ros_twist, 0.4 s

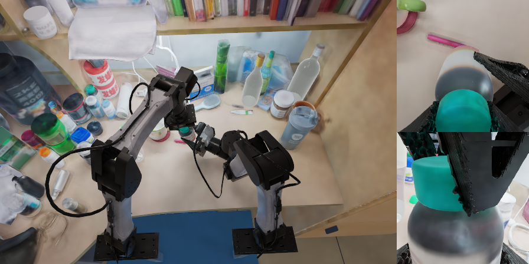R 367 15 119, 53 85 -5, 84 -52 16, 56. L 361 25 176, 12 -12 -99, 8 -99 13, 39. Camera -88 -14 897, 51 -1 -86, -4 -100 -1

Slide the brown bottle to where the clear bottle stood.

right_twist: {linear: {x: 0.002, y: 0.000, z: -0.012}, angular: {x: 0.00, y: 0.00, z: 0.00}}
right_gripper: {position: 0.040}
left_twist: {linear: {x: 0.000, y: 0.002, z: 0.005}, angular: {x: -0.24, y: 0.25, z: 1.96}}
left_gripper: {position: 0.023}
